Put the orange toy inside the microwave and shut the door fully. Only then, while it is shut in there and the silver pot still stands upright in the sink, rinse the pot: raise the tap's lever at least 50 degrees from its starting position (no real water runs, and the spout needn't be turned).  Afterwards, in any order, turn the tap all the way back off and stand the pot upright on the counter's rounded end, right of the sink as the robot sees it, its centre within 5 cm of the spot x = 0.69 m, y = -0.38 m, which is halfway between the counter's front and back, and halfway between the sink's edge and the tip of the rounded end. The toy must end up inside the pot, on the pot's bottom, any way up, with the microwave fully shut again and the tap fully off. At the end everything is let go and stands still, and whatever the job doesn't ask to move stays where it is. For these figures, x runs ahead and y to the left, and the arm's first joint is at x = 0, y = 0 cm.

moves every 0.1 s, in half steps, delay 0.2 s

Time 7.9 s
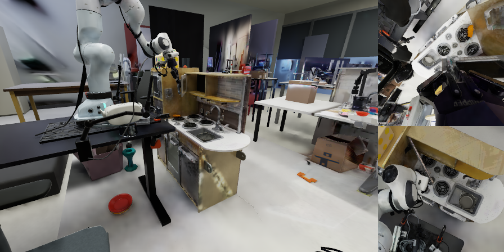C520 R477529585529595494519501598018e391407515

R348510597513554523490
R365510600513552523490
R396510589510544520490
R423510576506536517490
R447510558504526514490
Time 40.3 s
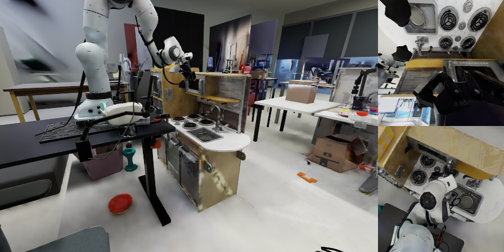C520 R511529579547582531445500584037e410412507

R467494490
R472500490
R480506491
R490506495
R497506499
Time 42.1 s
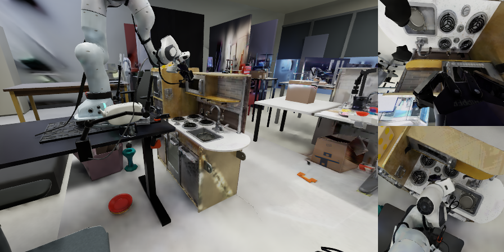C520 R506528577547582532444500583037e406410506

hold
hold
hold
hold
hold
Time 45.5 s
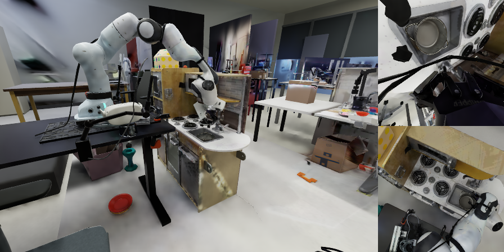C520 R545590536520575563467445576037e450457499

R573506498527504468500e517572486
R569502496524504468500e513566487
R562498493521504470500e511560488
R557496492518504472500e508552490
R547494491514504477500e506544491
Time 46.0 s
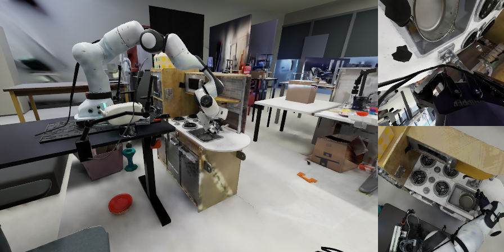C520 R556593535536558573459439568037e453469496

R538492492511502481500e505536492
R528490496507500486500e502526496
R519490497506498491500e501516497
R513488498506498494500
R509488499505498497500
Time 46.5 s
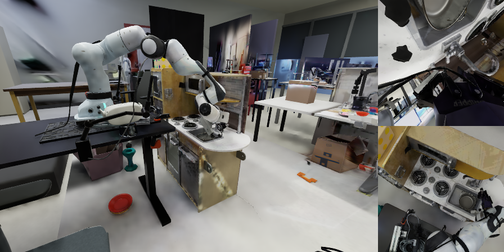C520 R563594534545548575454441566037e454476495

R507490500
R504490499
R503492498
R502496499
hold
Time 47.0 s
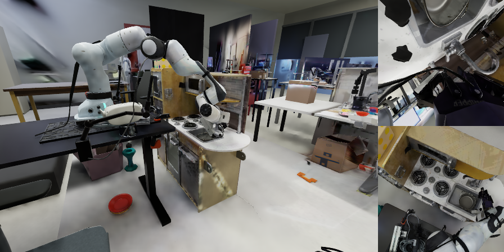C520 R564593534545546576452440565037e454477495

hold
hold
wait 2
R510512515
R518522531
R530538550
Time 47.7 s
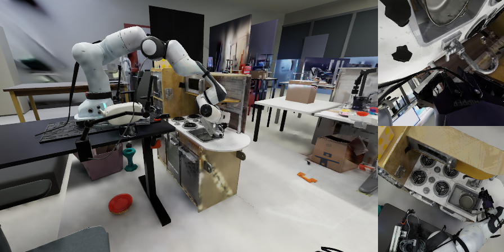C520 R564592534545546577452440564037e454478495

R538552566
R542558568
R547558565
R545550552
R544540543496504501500
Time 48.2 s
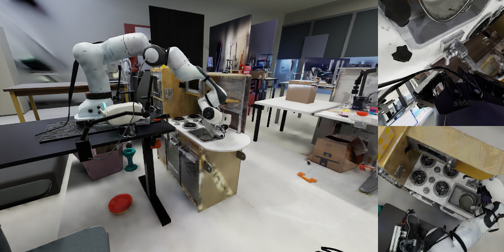C520 R568598543544544578450440562037e454487499

R539532530496504501500
R533526521496504501500
R527522516495504503500
R521518510495504503500
R516514502493502504500
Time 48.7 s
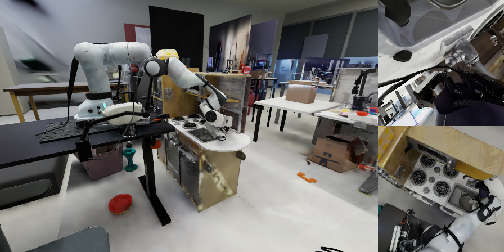C520 R573603552545543578450439562037e452501503

R512512497492502503500
R509510492492502503500
R508508490493502504500
R506508491493502504500
R506508491492502505500
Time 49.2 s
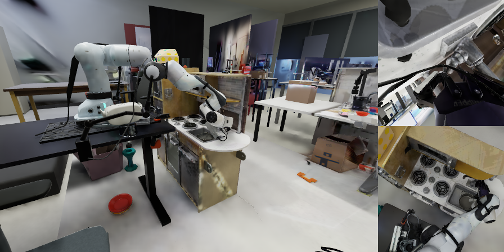C520 R574604554545542579450439561037e451506504

R505508492493502504500
R502506496
R502504499
hold
hold
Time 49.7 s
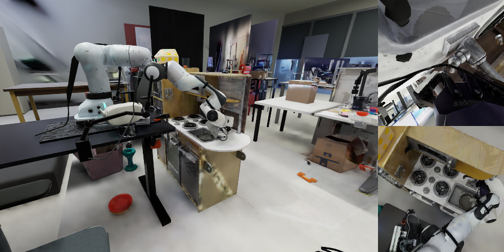C520 R575605553545546577451440564037e451506504

hold
R500500500500500500463
R499500503500500500463
R499500503500500500466
R501500504500500500475
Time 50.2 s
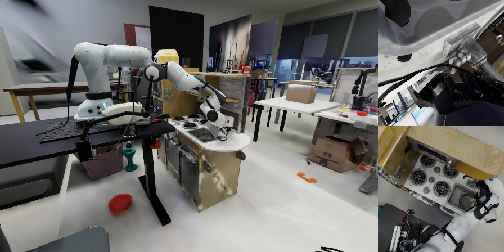C520 R575606552545546577452440564030e451507504

R499494503497498492478
R497490502494494487478
R494480499486486475478
R491470497480480465490
R482460490477476458490
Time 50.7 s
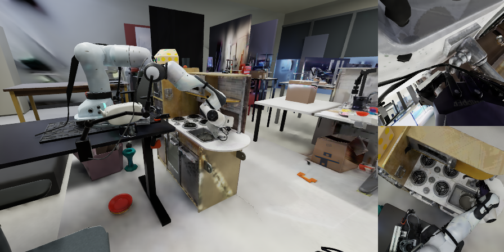C520 R575606553545546577450442564022e451506505

R473450484474474453490
R460448476474474453490
R450450468475474454490
R444458462478476459490
R438466457479478461490
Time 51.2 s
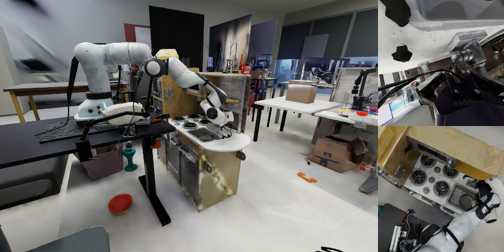C520 R574602552545547576429468562022e452500505

R439476458484482468490
R442486459488484474490
R446492461491488482490
R450496463493492486490
R454500466495494489490
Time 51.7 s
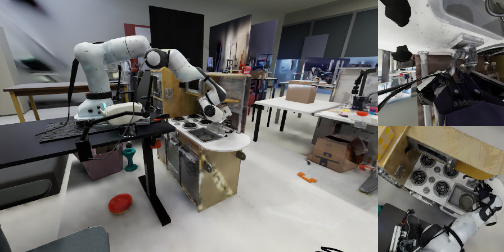C520 R570598549545546576417491555023e454489503

R458502468497496492490
R461504470497498495490
R463504472
R463506472
R465506472
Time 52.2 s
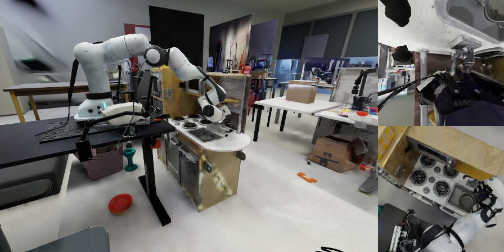C520 R568597548545546577415496552023e454486503

R465506472
R465506472
R465506472
R465506472
R471506478503504505490
R479504483507506510490
R489504490514514522490
R502504499518520531490
R513510508521522536490
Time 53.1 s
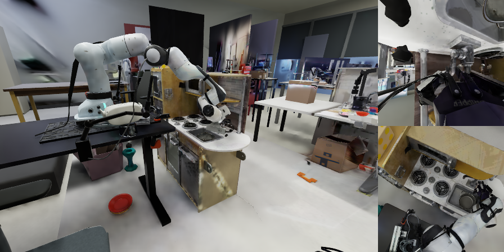C520 R568597548545546577415495553023e454486503

R523514516522522538490
R530522521525524539490
R535530525525526539490
R532536524526526540490
R529538522526526540490
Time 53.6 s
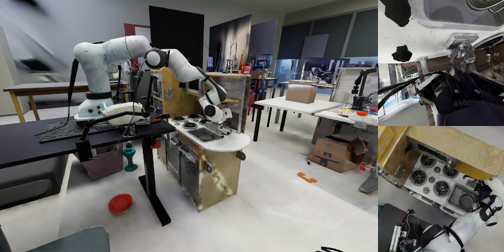C520 R571598550544547576427469561022e454490503

R521534517524522532490
R514530515520520527490
R510526512516514521490
R507522510513510516490
R504520509508506509490
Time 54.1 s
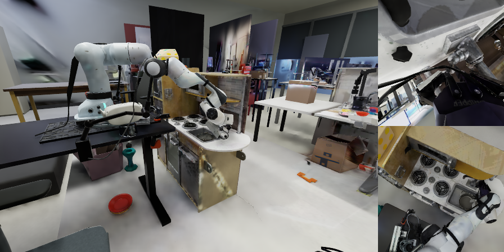C520 R574604552545547576446446565022e452502504

R503520508506504506490
R502520506
R502522506
R502522506
R502522506
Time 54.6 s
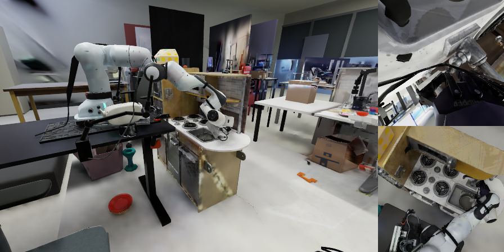C520 R575605552544546577451441564022e451507504

R502522506
R502522506
R502522506499506498490
R502522506499506498490
R502522506497506499490
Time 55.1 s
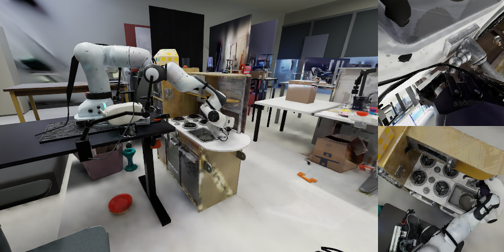C520 R575605552543545578450440562022e450509504

R502522506497506499490
R502520503497506499515
R503518501497506499515
R502516499497506499515
R502510499499504498508
R494494483
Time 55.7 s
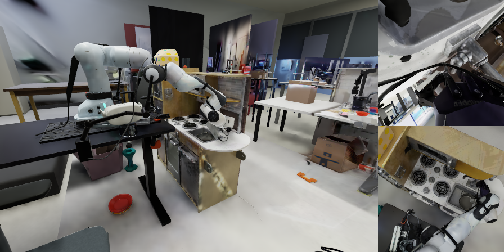C520 R575607552544546577451440564032e450509504

R490480466
R479468449
R469458434
R440436415487500499500
R412418402471500500500
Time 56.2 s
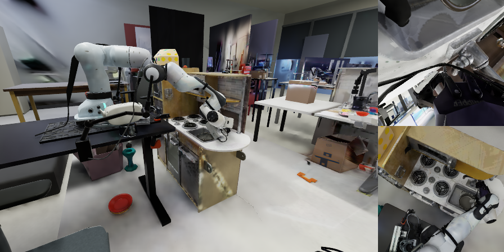C520 R574608551544548576451441565036e451506504

R381408398453498502500
R341410410442496507500
R289466451436494515500
R245522482429492523500
R228570515425490525500
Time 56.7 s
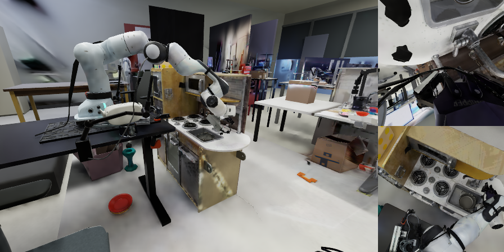C520 R574590535549558565448459575036e454480504

R242584532426488522500
R288566538433486515500
R325550535437486510500
R365532523449488507500
R393524512460490505500
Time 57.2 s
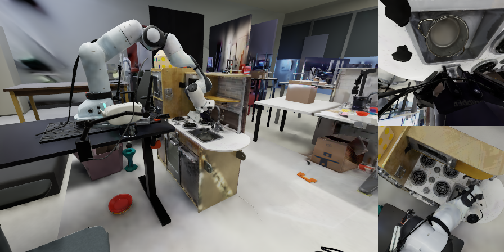C520 R539603539539586532449492586036e447461521

R419518500472492504500
R437518491479492504500
R451514487486494504500
R458512487491494504500
R465506490494496502500
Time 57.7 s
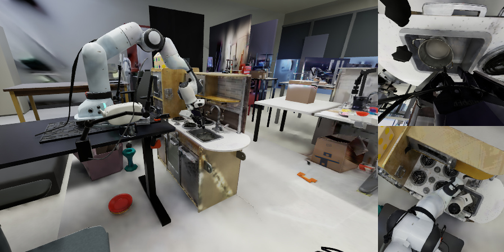C520 R525608544537592513446510584036e442462534

R467504490495496503500
R471502495497496502500
R472502497498494504500
R470502498498494504500
R470502498498494504500
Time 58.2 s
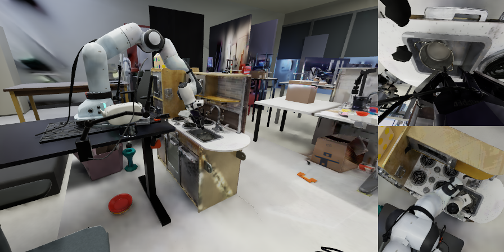C520 R524608543537592511446512583036e441463535

R472502497
R476500499
R483496504
R492492505
R498488504
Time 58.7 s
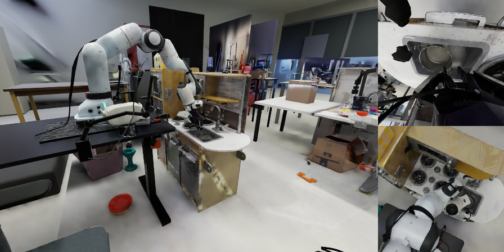C520 R521610542536593510444513582036e441463535

R501488502
R502492499
hold
hold
R501504497
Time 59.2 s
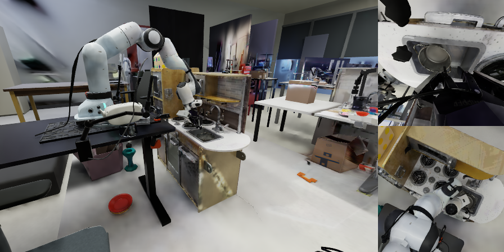C520 R521608543536593510444512582036e441461535

R502504499
hold
hold
hold
hold
